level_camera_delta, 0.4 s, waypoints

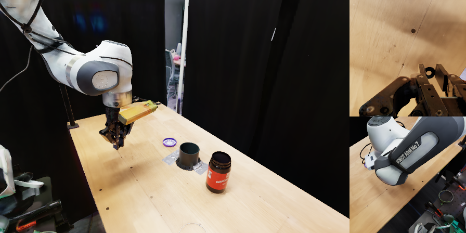R -191 385 514, -9 100 1, -54 -4 -84, 18. Camera 487, 2 46 89, 100 -4 0

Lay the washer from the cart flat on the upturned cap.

R660525630497548491483
